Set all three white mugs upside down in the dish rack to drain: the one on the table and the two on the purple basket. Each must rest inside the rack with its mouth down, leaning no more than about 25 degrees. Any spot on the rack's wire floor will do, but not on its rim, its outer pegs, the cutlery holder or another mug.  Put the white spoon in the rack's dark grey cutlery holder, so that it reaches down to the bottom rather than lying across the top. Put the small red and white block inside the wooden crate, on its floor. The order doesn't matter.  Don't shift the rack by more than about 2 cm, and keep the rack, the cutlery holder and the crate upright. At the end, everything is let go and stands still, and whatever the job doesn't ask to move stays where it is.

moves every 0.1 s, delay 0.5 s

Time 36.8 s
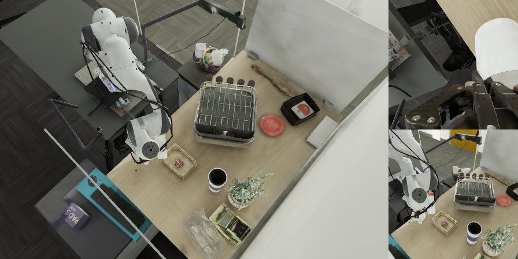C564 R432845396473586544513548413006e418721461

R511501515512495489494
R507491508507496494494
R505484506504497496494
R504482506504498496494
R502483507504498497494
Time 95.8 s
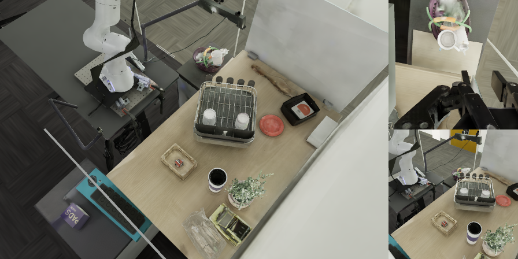C564 R540803596506599491555504584034e426722553

R489586472486516477500
R488580465488514476500
R488576462490513475500
R489564464492510477500
R491553467494508478500
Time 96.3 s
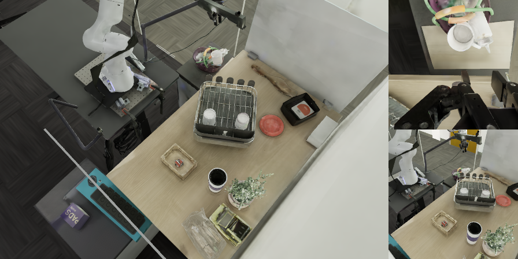C564 R539838593513593465577513563034e426738568

R497530480496504484500
R501511491498502489500
R505498500500500493500
R506493505501500496500
R505493505501499497500
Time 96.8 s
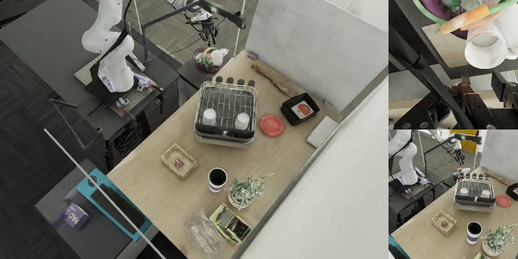C564 R531870580526582448589501546034e419753580

R503496505
R500498506
R499500504
R499500502
hold
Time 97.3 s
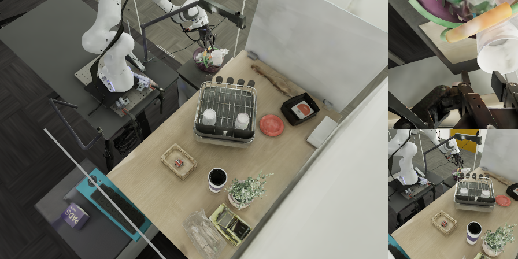C564 R530876575532577444590494544034e415759584

R500501498
R501501498
hold
hold
hold
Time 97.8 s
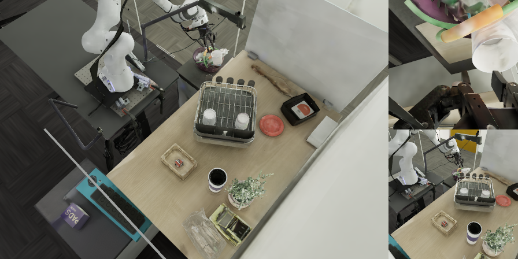C564 R531875576534576445589492545034e414759584

hold
R503509498500501499492
R505517495500501498492
R507526493500502497495
R509533492499502496500
R509535493500502497500
R509535496
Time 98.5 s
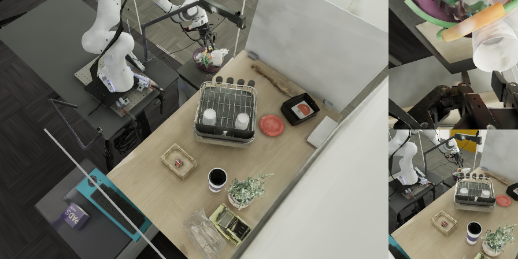C564 R531875576534576445589492544033e414760584

R509530499
R508526501
R506518504
R504513505
R502509506
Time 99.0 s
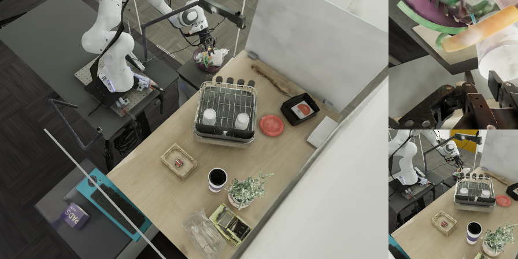C564 R532882572536574443590489543026e414766586

R501507506
R500507505502501502474
R500506503501501502474
R500504501501501501478
R499502500500501501487
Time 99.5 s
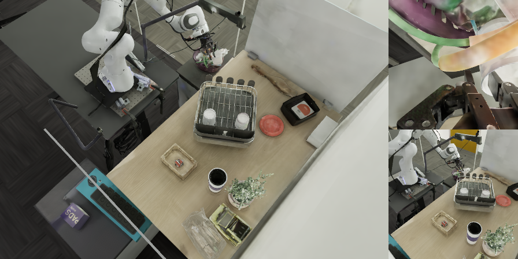C564 R534888570537573443589488543026e416772586

R498500500499500501493
R497500499499500501493
R497500499499500501493
R497500499
R497500499
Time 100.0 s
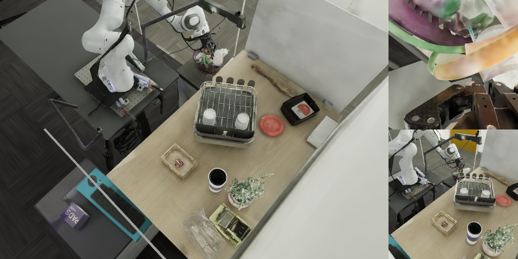C564 R535890572537575444590488542007e418772586

R497500499
R497500499
R496493500
R496486500
R496474500500502501493
R497462500500504502493
R502449497500508506493
R507441495500512509493
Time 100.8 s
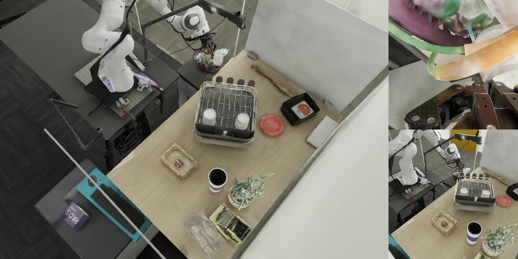C564 R535890572536574444590488543007e418771586

R512441495500514513493
R515446495501515516493
R514463497501510512493
R511479500501505507493
R503494503501501504493
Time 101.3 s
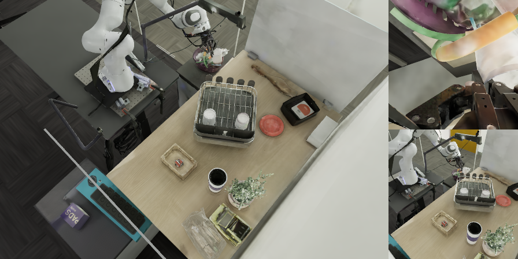C564 R534883572530575441593492537007e420767584

R497502506
R495504506
R497502505
R500500502
hold
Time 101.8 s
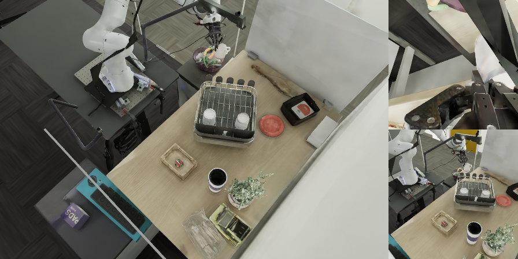C564 R538867568510578439598505521007e429759578

hold
hold
hold
hold
hold
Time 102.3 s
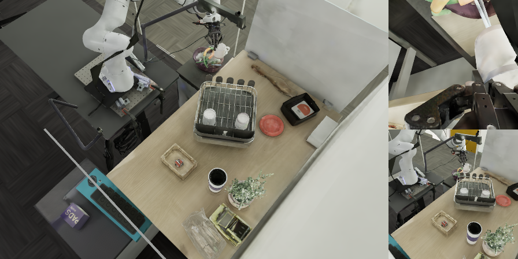C564 R537868570508579439597507522007e430759578

hold
hold
hold
hold
hold
hold
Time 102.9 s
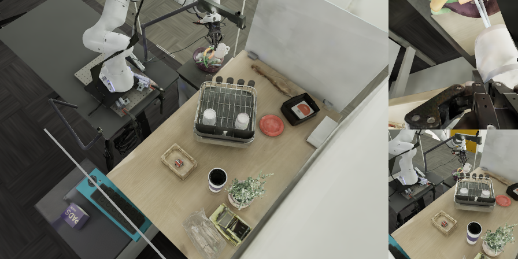C564 R537867570509579439597507523007e430759578

hold
R492487509501497505493
R484474517503495510493
R472455529506492517493
R462440539509490522493
R455429545513488526493
R451425548515486528493
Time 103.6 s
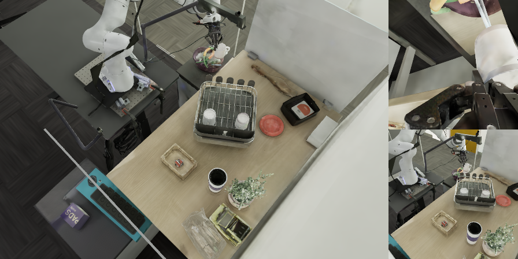C564 R537867570509578439597507523007e429759578

R449425547518485528493
R448426545519484527493
R448426540521485526493
R448425535521485525493
R447423526522485524493
